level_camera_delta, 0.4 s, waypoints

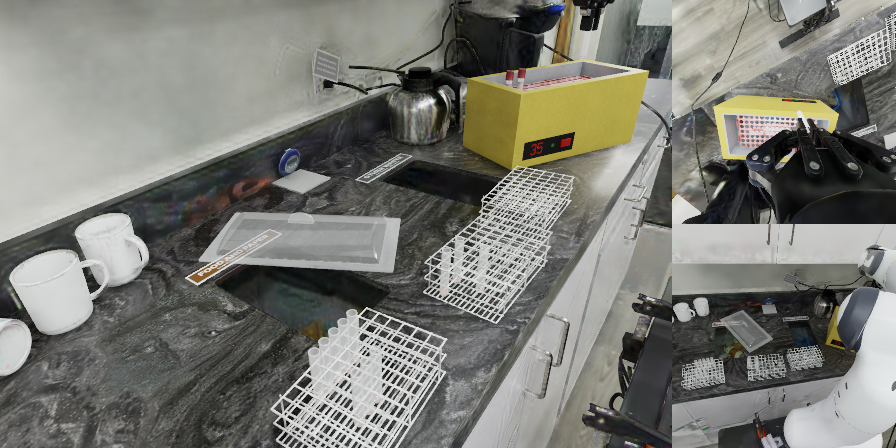R 468 128 936, 0 100 1, -91 0 -42, 12. Camera 414, -3 49 87, 100 7 0

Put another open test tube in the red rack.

R555524618498507499489
